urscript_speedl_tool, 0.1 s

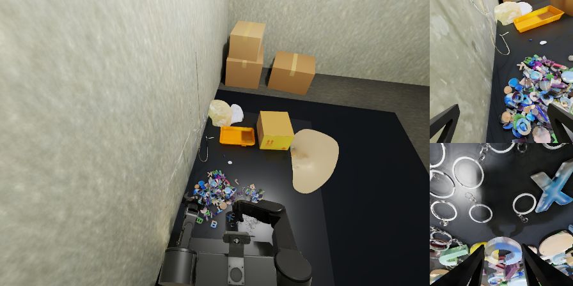R 169 1428 495, -10 98 19, -99 -8 -13, 43. L -126 1192 495, 5 40 92, 94 29 -18, 99. Camera 1472, 0 79 62, 100 0 0

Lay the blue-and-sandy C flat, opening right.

speedl(in_tool([0.005, 0.067, 0.010, -0.11, -0.14, 0.61]), a=5) # right
rq_move(163) # right
speedl(in_tool([0.000, 0.000, 0.000, 0.00, 0.00, 0.00]), a=5) # left
rq_move(2) # left
